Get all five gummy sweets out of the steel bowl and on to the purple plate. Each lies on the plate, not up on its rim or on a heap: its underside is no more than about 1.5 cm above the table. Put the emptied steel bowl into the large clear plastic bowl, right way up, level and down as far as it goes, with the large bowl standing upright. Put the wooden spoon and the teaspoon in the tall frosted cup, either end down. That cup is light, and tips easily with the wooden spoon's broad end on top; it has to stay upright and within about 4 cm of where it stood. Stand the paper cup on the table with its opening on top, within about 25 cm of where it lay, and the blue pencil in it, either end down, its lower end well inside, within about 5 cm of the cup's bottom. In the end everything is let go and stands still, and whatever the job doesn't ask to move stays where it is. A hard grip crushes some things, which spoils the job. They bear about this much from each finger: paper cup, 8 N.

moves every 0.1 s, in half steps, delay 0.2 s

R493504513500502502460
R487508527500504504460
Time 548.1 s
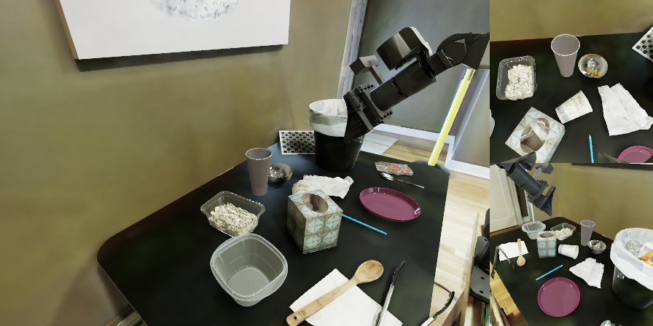C527 R568554394447567552571502570073

R479522546500508504470
R475538564496512504491
R474552576492514501509
R474556578492516503500
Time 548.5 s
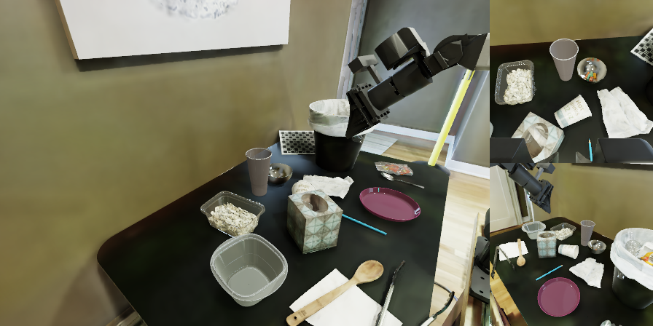C527 R566555398447566554572502569033

R472550578491516505500
R470546575493516507500
R470546577493516507500
R470548575493516507500
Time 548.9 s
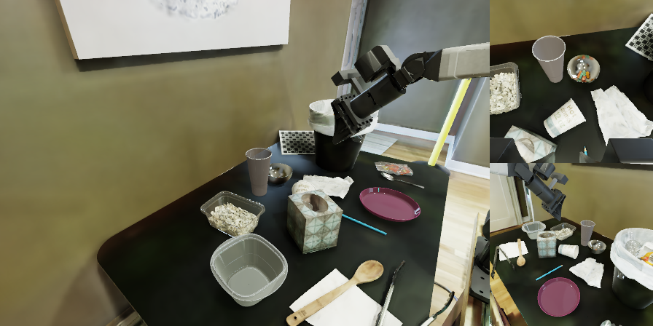C527 R564564410452568555577503563029

R472552576491516507500
R474554576491518507500
R476556576491518507500
R476558574491518507500
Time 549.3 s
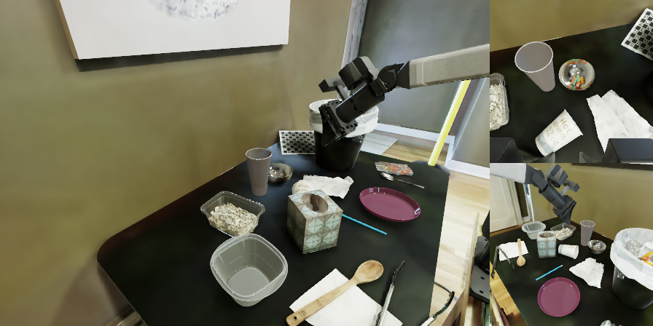C527 R560571421455569557582506557029

R478560574493518507500
R480562574493518507500
R482564575493518507500
R482564575491518507500
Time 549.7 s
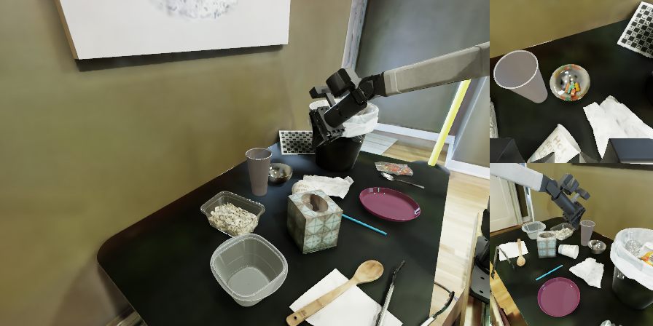C527 R556578432457569558585509552029

R482566575493518507500
R483566573493518507500
R483570571493518505500
R485572571491518505500
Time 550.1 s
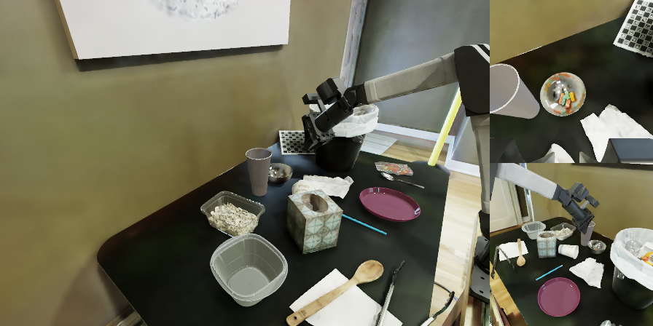C527 R553585443459569560588512546029

R487572571493520505500
R491574571493520505500
R493576570493520505500
R496574564495520506500
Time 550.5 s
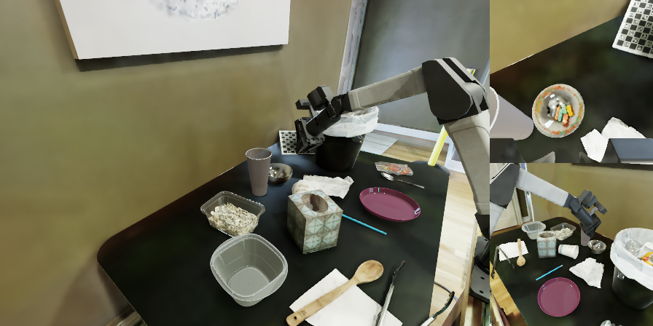C527 R549592453461568562590516540029

R499566550495518506500
R504562539494516503500
R503558534496514502500
R503554530496512502500
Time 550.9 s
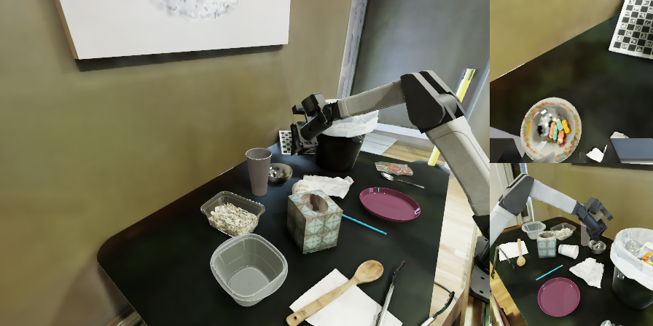C527 R547599461462567564592519535029

R508556525496510502500
R510556519494510499500
R513558515494510499500
R513556513492508497500
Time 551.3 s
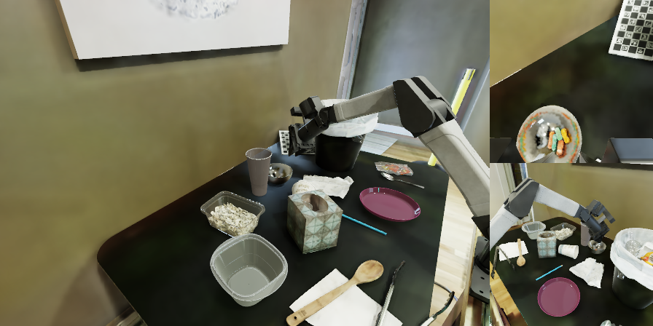C527 R546601465462566565592520533029

R513558509492508497500
R513560507492508497500
R516556504492508497500
R514552503492508497500
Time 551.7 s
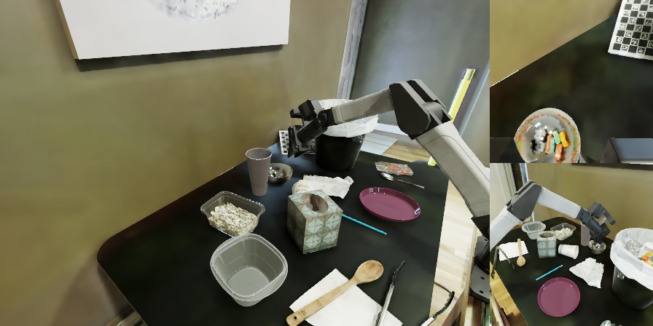C527 R545603466462566565592520533029

R516550504492508497500
R516550502492508497500
R516550502492508497500
R516550502492508497500
R516546500492506495500
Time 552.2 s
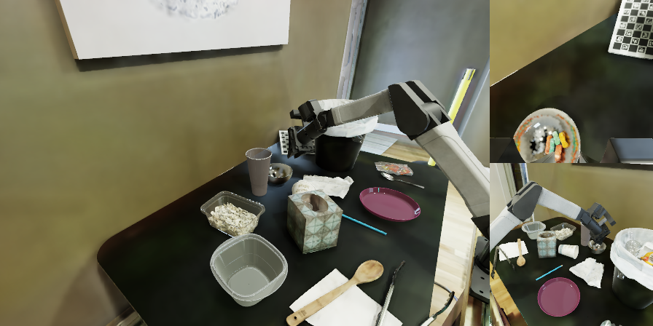C527 R545604467462565566592521532029

R512532497494504495500
R506514497
hold
R498498496
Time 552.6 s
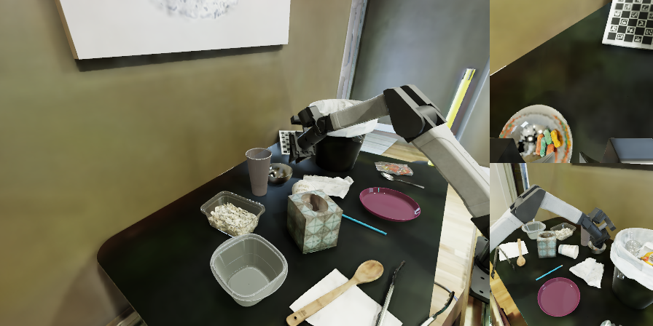C527 R547610467466568565594520529029

R498498496
R498498496
R498498496
R498498496
R498498496
R498498496
R498498496
hold
R500496498
R500496500
R500494500
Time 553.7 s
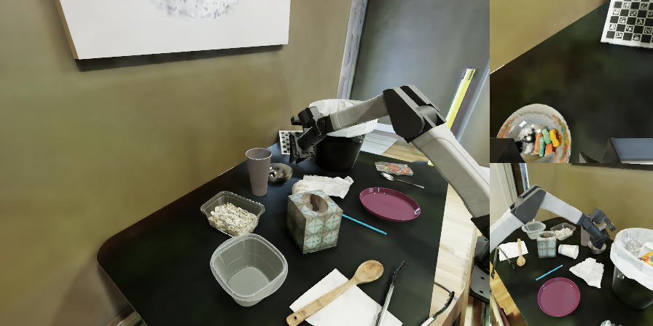C527 R547610467466568565594520528029

R500494500
R495506506
R491518513
R486534519
R484544522
R484554520
R488546517
R488536519
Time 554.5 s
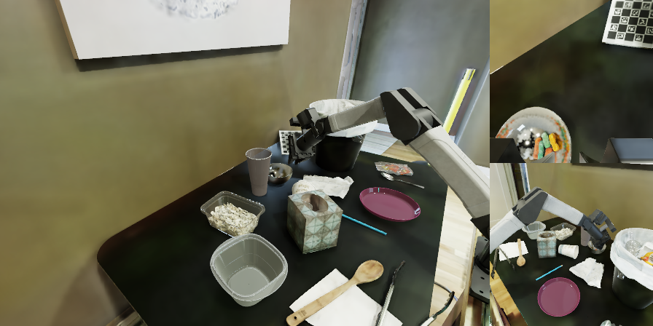C527 R546614469466569564594520528029

R486524521
R486518523506500505500
R486520521
R486524521
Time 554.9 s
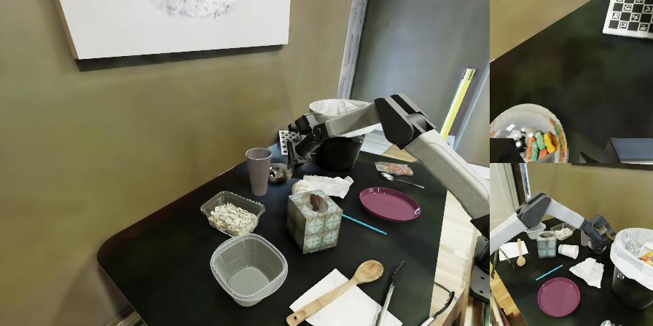C527 R546618469467570564594519528029

R486526521
R486526521
R488518519
R488512517
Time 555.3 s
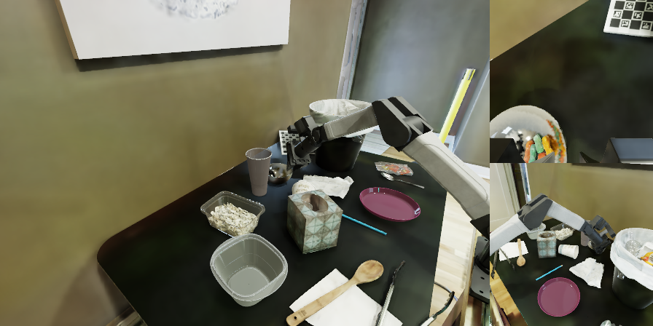C527 R546621470467570564594519528029

R488508517
R488506517
R488506517
R488508515
R491508511
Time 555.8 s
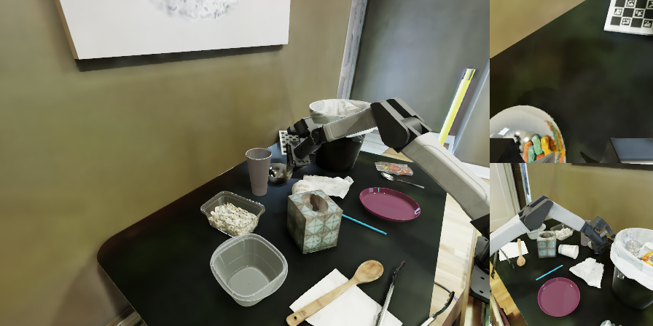C527 R545622471466569564594520528029

R495508506
R498504504
hold
R498496502
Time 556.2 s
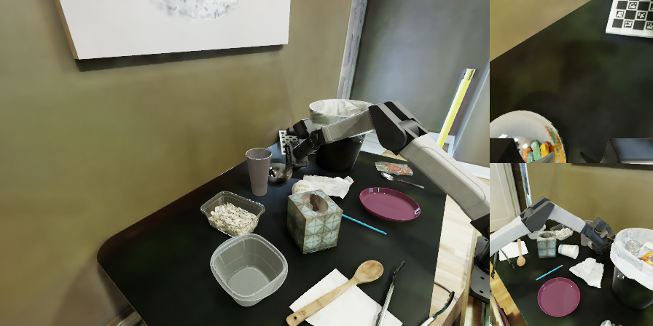C527 R544623472466568565594520528029

R498496500
hold
R500498498498500500471
R500500498498500500471
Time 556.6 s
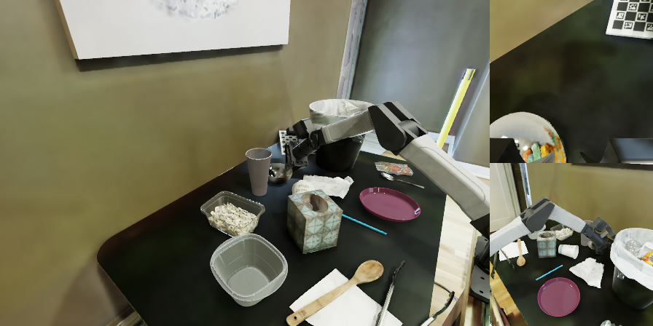C527 R544623472466568565594520529029

R500500498498500500484
R502502496
hold
hold
